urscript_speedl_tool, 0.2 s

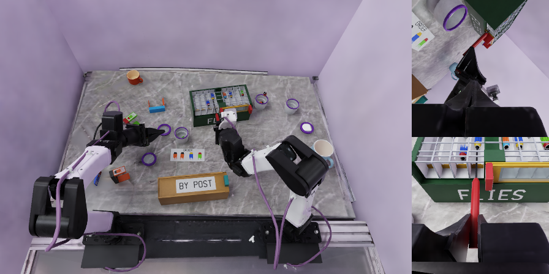R 79 873 560, -17 24 96, 98 0 17, 12. L -149 805 494, 59 55 60, -7 -70 71, 0. Camera 965, 2 86 51, 100 -2 0

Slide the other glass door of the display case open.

speedl(in_tool([0.001, 0.002, 0.003, 0.00, 0.00, 0.00]), a=5) # right
rq_move(255) # right
speedl(in_tool([0.000, 0.000, 0.000, 0.00, 0.00, 0.00]), a=5) # left
rq_move(255) # left
